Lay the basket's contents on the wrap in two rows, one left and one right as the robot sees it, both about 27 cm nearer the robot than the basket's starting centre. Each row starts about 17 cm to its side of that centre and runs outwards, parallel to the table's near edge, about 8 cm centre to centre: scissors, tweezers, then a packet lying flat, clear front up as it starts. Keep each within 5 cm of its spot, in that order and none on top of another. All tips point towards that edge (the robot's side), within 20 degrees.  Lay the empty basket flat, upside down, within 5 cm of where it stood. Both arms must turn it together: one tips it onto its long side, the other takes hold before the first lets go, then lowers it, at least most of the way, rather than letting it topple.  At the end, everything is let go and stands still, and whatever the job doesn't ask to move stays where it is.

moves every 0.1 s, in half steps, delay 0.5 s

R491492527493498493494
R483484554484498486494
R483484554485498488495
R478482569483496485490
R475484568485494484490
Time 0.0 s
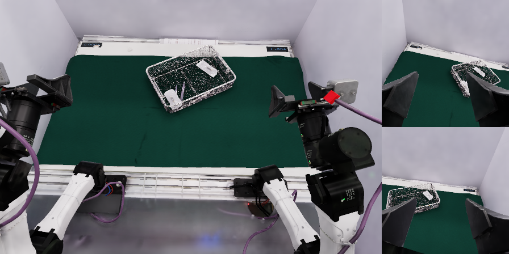C563 R571610336489483598599495511086 L422610341496496600597475502086

R474468570486494483493
R477466556491494487500
R473480561489492486491
R474488562487492484491
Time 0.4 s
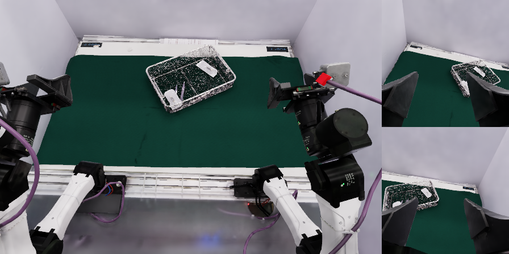C563 R569610344488492599599491511080 L422610341496496600597475502086

R469482570489490483493
R473480558492492488500
R471492562490490488491
R470494560490490488491
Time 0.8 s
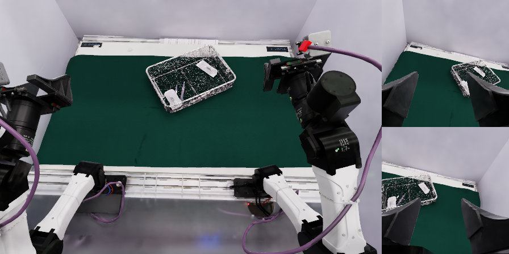C563 R566609355487503599598484513070 L422610341496496600597475502086

R467488567491488487494
R471486555495490489500
R468498557493490490492
R467502555493490490492
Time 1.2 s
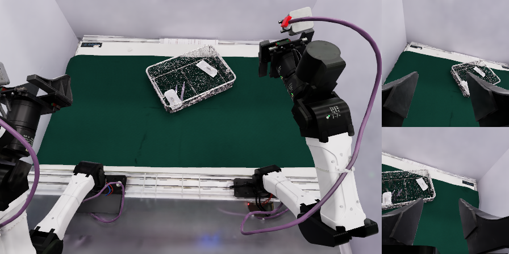C563 R563611367486514598596478517061 L422610341496496600597475502086

R465498563492488488494
R471486550499490491500
R469496551496490491492
R469506551496488491492
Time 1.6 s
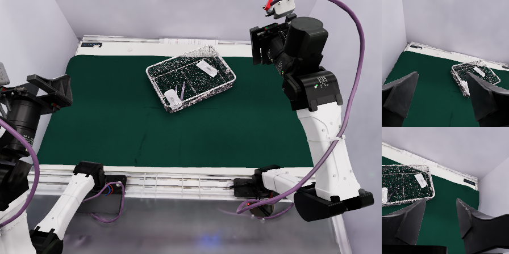C563 R559614379484525596594474522053 L422610341496496600597475502086

R464506562493488490494
R469504551497490492500
R467510552495490492493
R466514551495488492493
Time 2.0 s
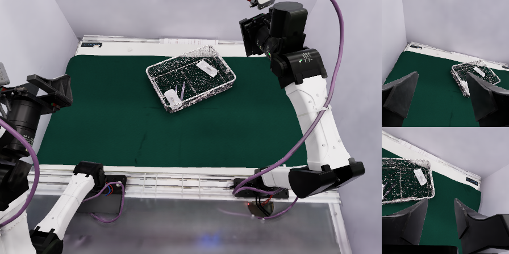C563 R555620389483534592591470528046 L422610341496496600597475502086

R463512560495488492495
R468510550498488494500
R468522547496488493493
R467524545496488493493
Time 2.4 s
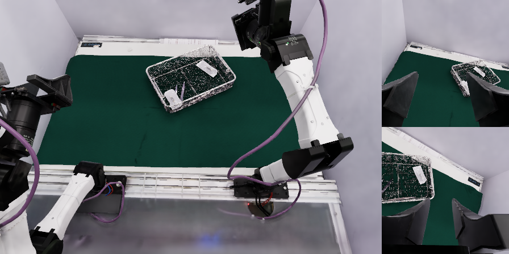C563 R552626399482542589588467533038 L422610341496496600597475502086

R462524556496488493495
R466518546497488495500
R466526543494488494493
R467528541494488494493
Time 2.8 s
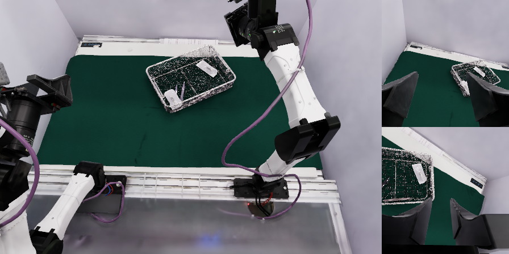C563 R549633408482549585585465538032 L422610341496496600597475503086

R463530550496488493495
R467524541497488495500
R466536536494488494493
R466538536494488494493
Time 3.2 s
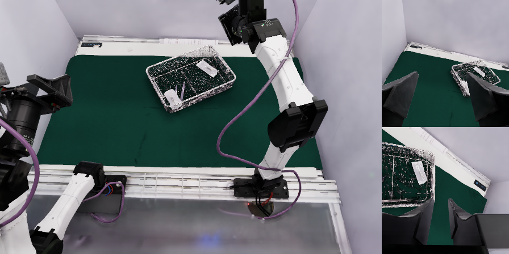C563 R546641416481555581582464544025 L422610341496496600597475503086

R463538543494486494495
R466530536497488495500
R467540533495488496500
R467544531494488494500
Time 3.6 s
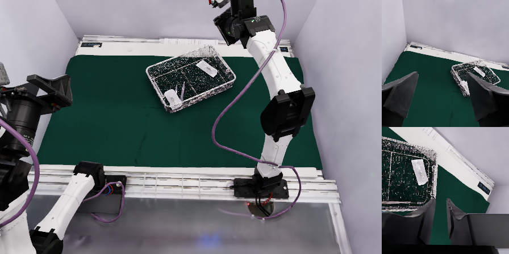C563 R543650423481561577579463549019 L422610341496496600597475503086

R465546537495488496500
R467536531496488498500
R469546525493488497488
R471544521493488497488
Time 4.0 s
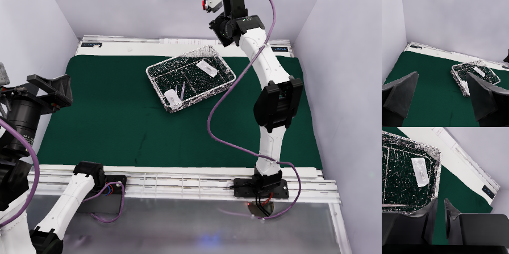C563 R540660429481566572576463554013 L422610341496496600597475503086

R470538524496488498494
R471538521496490498500
R473520513497492499500
R477510508500492500500
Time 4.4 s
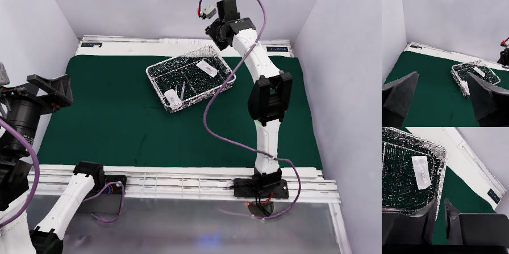C563 R538671434481571567573464559010 L422610341496496600597475503086

R477502505501494502500
R480500506501494502500
R480506506
R480510506498494501500
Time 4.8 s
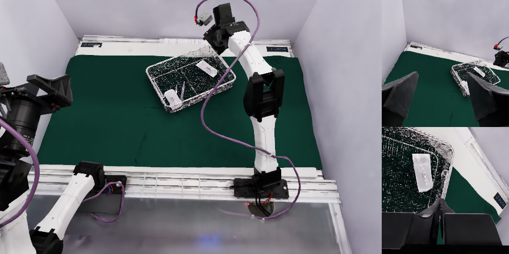C563 R537681437481576563570466563000 L422610341496496600597475503086

R480508506
R480506506
R479504504499494503500
R479500504
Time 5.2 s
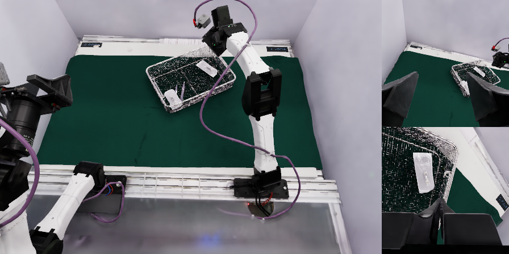C563 R536684437481577561569466564000 L422610341496496600597475503086

R479498504
R481492503
R481486503504496502500
R481482503504496502500
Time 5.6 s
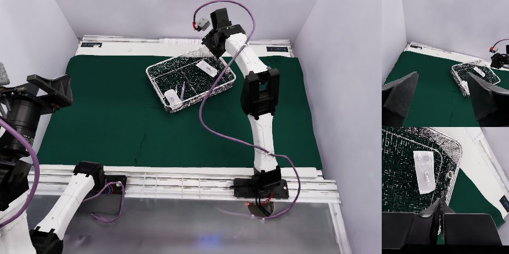C563 R536687438482579559568467565000 L422610341496496600597475503086

R483484504
R489490502
hold
R503506498
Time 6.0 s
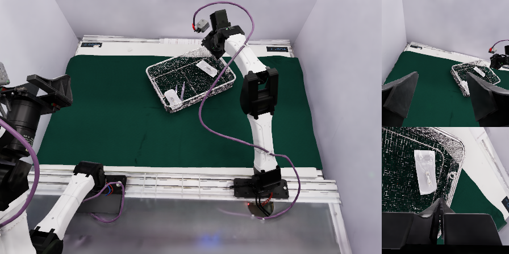C563 R536689438481579558568468566000 L422610341496496600597475503086

R503506498
R504506500
R503506501
R503504501
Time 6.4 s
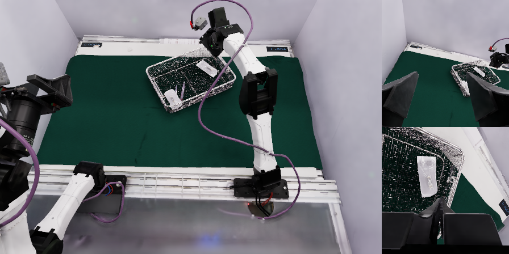C563 R533687439479578560567467567000 L422610341496496600597475503086

R503504501
hold
R503496501
R503494501
R500516507
R498536511504498500500
R495562518
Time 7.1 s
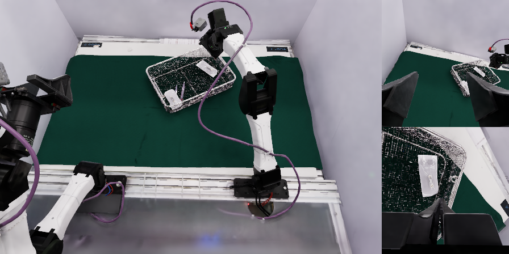C563 R533688438479579558567468567000 L422610341496496600597475503086

R493584522506496498500
R491580530509496499500
R488580536512496500500
R491572537509498499500
R493564533
R497552528504500500500
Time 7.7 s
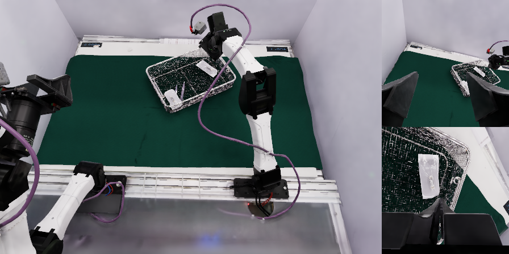C563 R533693438480579558566468568000 L422610341496496600597475503086

R499538524503500501500
R502524522
R501514523504502500500
R490504511504498500500
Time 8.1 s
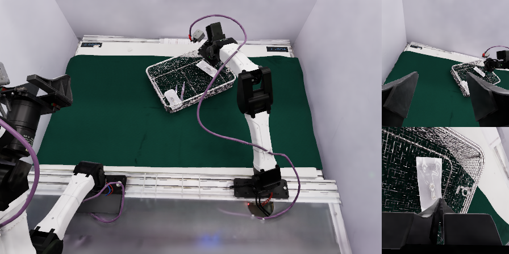C563 R532705442479578558565466568000 L422610341496496600597475503086

R482502498503496501500
R476504482499494498500
R471504474499494498500
R463502465496492498500
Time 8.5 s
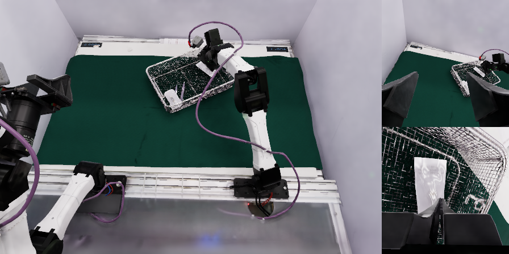C563 R532713443480580557564467569000 L422610341496496600597475503086

R456502455494490499500
R456488455496490500500
R466474458497492502500
R479442468502496503500
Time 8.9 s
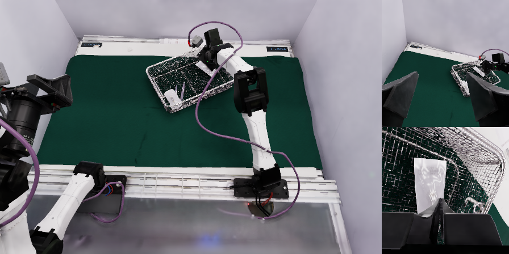C563 R531714444480579557563466569000 L422610341496496600597475503086

R490412478509498506500
R495408484508500512514
R493408490504502517509
R490436492495504522526
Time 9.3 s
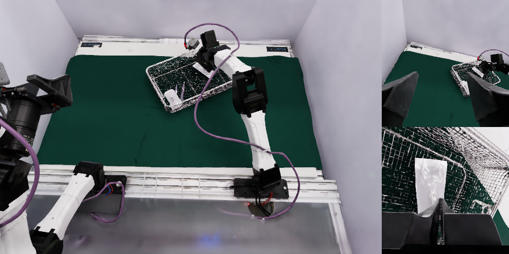C563 R527713441479579557561465571000 L422610341496496600597475503086

R492466491483506525516
R490482492479508526532
R493500493476508525520
R496526486472508523514
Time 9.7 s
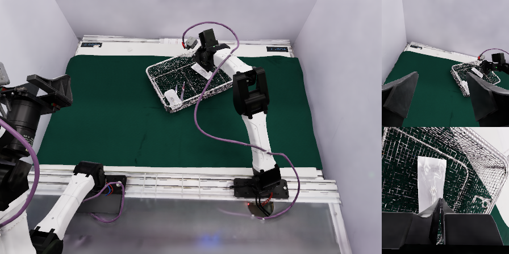C563 R525708439476579557560465572006 L422610341496496600597475503086

R496540479468506521521
R491536479468506521520
R490524485472506523514
R493512485479506519500
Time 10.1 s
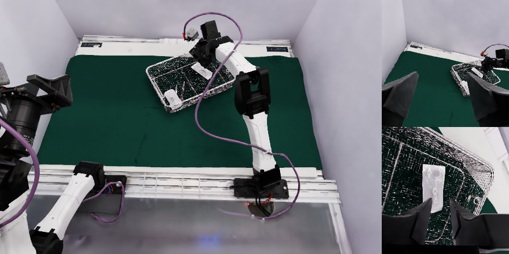C563 R523700439469577555564474573038 L422610341496496600597475503086

R496506486484504513500
R497500488489502509500
R496498493494502506500
R497498495496502505500
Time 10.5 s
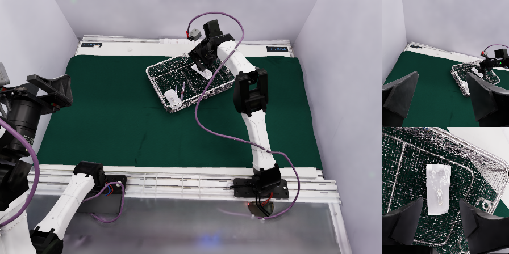C563 R523705438464581547567488573065 L422610341496496600597475503086

R500500496495502503500
hold
hold
hold
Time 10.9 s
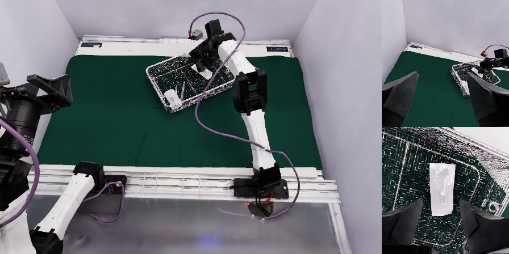C563 R522706437460581542568496573065 L422610341496496600597475503086

hold
hold
hold
hold
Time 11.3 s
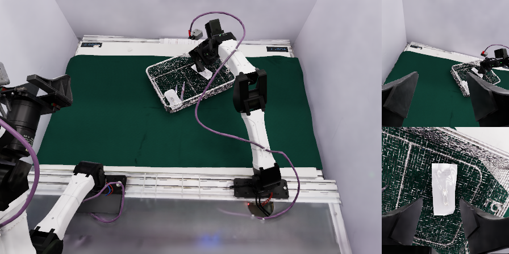C563 R522706437459582541569498573065 L422610341496496600597475503086

hold
hold
R497510509500502500500
R494522516
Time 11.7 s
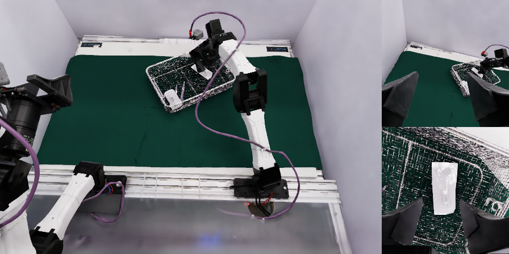C563 R522706436459582540569499572065 L422610341496496600597475503086

R494524516497504499500
R497532507493504497500
R499530498493502497500
R500518496495502496500
R501516494
